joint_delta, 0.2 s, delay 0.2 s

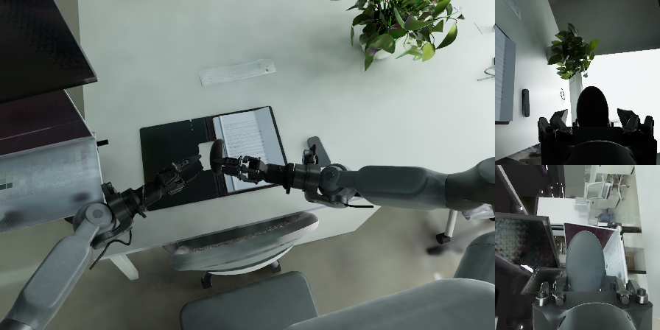R joints 10 34 -86 95 150 -9 -41, 506 -5 292, 43 90 1, 6 -2 -100, 54. L joints 18 -39 38 -82 -128 35 29, 523 39 294, 34 -94 -1, -7 -3 100, 77. Camera 121 23 1092, 41 -11 -90, -27 -96 0

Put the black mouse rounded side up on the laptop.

R500500500500500500500459 L462463545510477470482501
